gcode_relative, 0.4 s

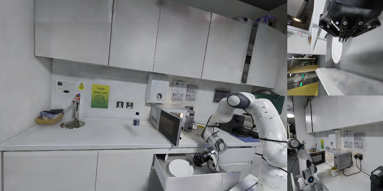R 400 143 -112, 25 83 -50, -16 -47 -87, 4. Camera -122 973 498, 86 -50 -10, -49 -86 12

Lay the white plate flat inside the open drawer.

G91 G1 X3.9 Y11.5 Z-27.9 A0.2 B0.2 C0.2 S0.0
